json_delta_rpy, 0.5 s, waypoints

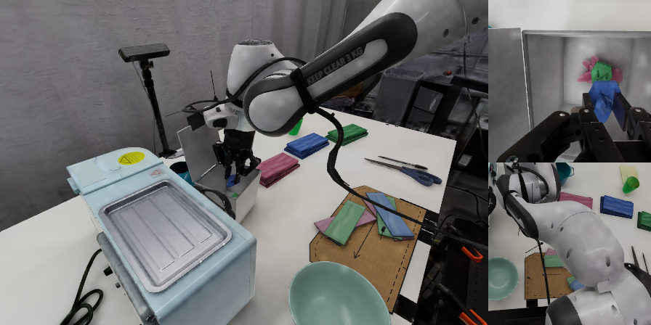R 722 196 126, 16 4 -99, -97 -19 -17, 27. Camera 347 580 523, 55 -63 -55, -76 -65 0

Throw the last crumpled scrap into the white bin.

{"arm": {"position": {"x": 2.4, "y": 1.8, "z": -2.1}, "rotation": {"roll": 0.0, "pitch": -0.2, "yaw": -0.2}, "grip": 0.00}}
